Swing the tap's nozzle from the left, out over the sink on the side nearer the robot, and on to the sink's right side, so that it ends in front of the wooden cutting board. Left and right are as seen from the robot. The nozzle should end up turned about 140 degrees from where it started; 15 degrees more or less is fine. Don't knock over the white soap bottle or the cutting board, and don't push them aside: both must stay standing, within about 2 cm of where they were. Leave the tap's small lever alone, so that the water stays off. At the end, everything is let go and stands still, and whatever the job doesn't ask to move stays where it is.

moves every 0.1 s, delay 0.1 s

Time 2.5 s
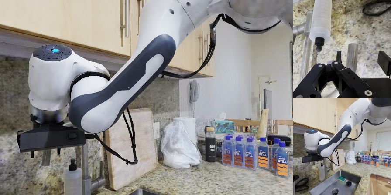C500 R425545400466574559414501449063e554456338

hold
hold
hold
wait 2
R494507513
R487515526
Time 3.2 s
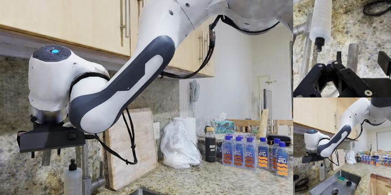C500 R425545401467574559414501449063e552457340

R480522535500500500492
R476528538499500500492
R477525532498500500484
R479520524498500501491
R484511514499499501480
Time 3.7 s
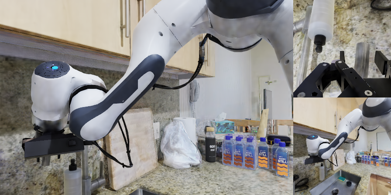C500 R419554414467574559413502450044e547463349

R489504506500499501488
R493499501500499500490
R496497500
R498497500
R499498500
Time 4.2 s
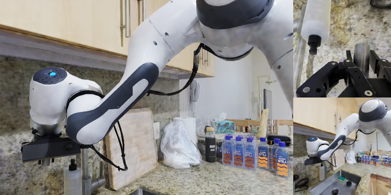C500 R417554415467573559413501450033e545465352

hold
hold
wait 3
R506500497499500499500
R512500495497500499500
R527501491495500498500
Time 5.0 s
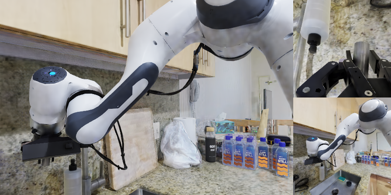C500 R417554415467574559414502450033e546464352

R542500488493499497500
R561499488491498495500
R576498489491497494500
R586498496492496494500
R591498503493496494500
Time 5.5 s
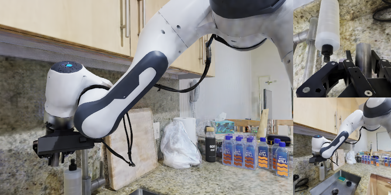C500 R434555413469583546416499446033e554459345

R591499512495495494500
R589499517496495495500
R583499525498494496500
R577499530500493497500
R570499538502492498500
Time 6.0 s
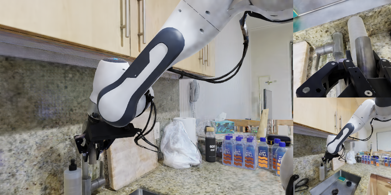C500 R460555423470588536422498438034e563453335

R564500545503492499500
R556500553504491500500
R549500558505490501500
R538501562506489503500
R528501567506488505500
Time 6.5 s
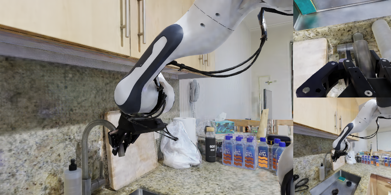C500 R478554440466587535430501428034e565453337

R516502572506487507500
R508502576506487509500
R498502578507486511500
R490502579507486512500
R482501574507486513500
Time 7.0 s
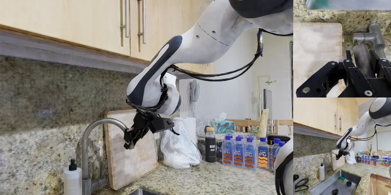C500 R481555467452581533447503415034e569460355

R478500568506487514500
R479499554504489512500
R482498543502492511500
R488496528501495508519
R493494517500498505519
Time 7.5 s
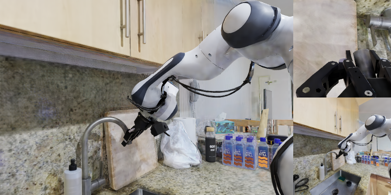C500 R474557482440574530458503409035e572469371

R498493509500500503517
R500493505500500502509
R502494503
R503495503
R504497502
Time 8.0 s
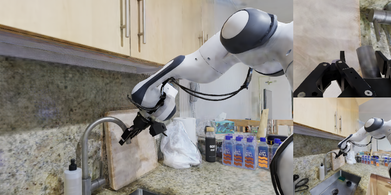C500 R473555484438573530459502409053e573472373

R504498502
R503499502
hold
hold
hold
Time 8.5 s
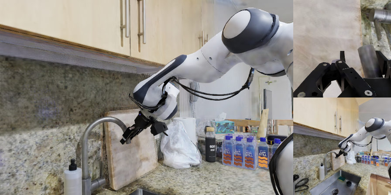C500 R474555485438572530458501409053e574472373

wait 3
R513497493499500498517
R526495487498500496517
R544491478497500494526
R559488469496501491517
R562487463496501490516
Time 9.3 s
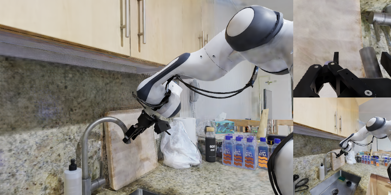C500 R483552483439575527459500409080e576468369

R560489461496501489508
R543494467498502491507
R527499475499502494500
R515502481499502496500
R509504485499501497500
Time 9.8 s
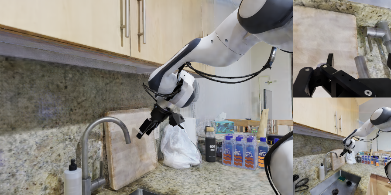C500 R494549476444579525459500409088e579461360

R509504488
R509502490
R508501492
R506499495
R503499497
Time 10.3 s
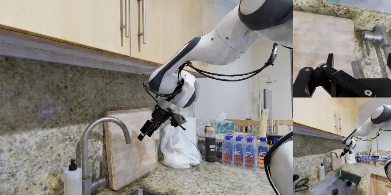C500 R496550474446580525459501409088e578460358

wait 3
R499501502
R499500502
R499500502
R499500502
R499500502
R499500502
R499500502
R499500502
R499500502
R498500502
R498500502
R498500502
R498500502
R498499502
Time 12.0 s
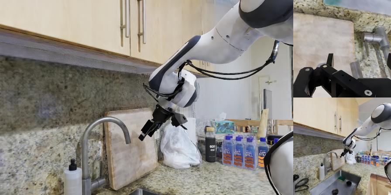C500 R497550474446580525458501409088e578459357

R498499501
hold
hold
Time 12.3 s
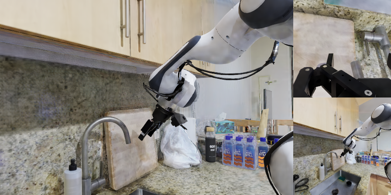C500 R497550474446580525458501409088e578459357

done
